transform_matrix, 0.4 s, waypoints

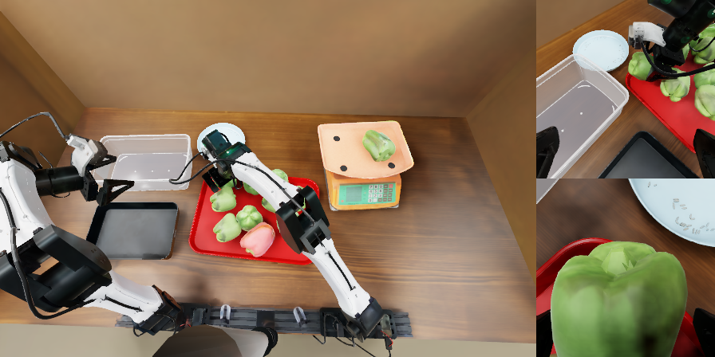R 433 153 59, 29 27 -92, 68 -73 0, 93. L 318 375 272, 54 -60 -59, -73 -69 3, 96. Camera -4 -12 845, 48 2 -88, 3 -100 0
right matrix: 0.668 0.685 0.292 0.433 0.628 -0.729 0.272 0.153 0.399 0.002 -0.917 0.059; gripper: 0.093
left matrix: 0.420 -0.726 0.544 0.318 -0.414 -0.687 -0.597 0.375 0.808 0.026 -0.589 0.272; gripper: 0.096

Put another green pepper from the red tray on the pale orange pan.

right matrix: 0.662 0.687 0.301 0.436 0.624 -0.727 0.286 0.158 0.415 -0.002 -0.910 0.052
left matrix: 0.420 -0.726 0.544 0.318 -0.414 -0.687 -0.597 0.375 0.808 0.025 -0.589 0.272
